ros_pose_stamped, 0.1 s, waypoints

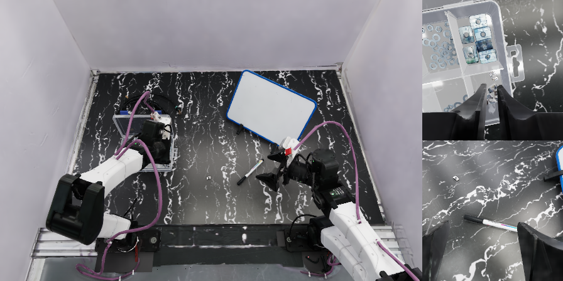R 206 -142 137, 50 82 -27, 85 -53 -2, 77. L 287 200 48, 55 -16 -82, -17 -98 8, 13. Camera -182 29 957, 51 0 -86, 0 -100 -1
right_pose: {position: {x: 0.2060, y: -0.1424, z: 0.1369}, orientation: {x: -0.699, y: -0.382, z: -0.525, w: 0.299}}
right_gripper: {position: 0.0773}
left_pose: {position: {x: 0.2872, y: 0.2003, z: 0.0482}, orientation: {x: 0.952, y: -0.069, z: 0.291, w: 0.064}}
left_gripper: {position: 0.0129}

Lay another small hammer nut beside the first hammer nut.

right_pose: {position: {x: 0.2056, y: -0.1421, z: 0.1369}, orientation: {x: -0.700, y: -0.383, z: -0.521, w: 0.303}}
right_gripper: {position: 0.0778}
left_pose: {position: {x: 0.2947, y: 0.1965, z: 0.0413}, orientation: {x: 0.950, y: -0.070, z: 0.295, w: 0.068}}
left_gripper: {position: 0.0130}
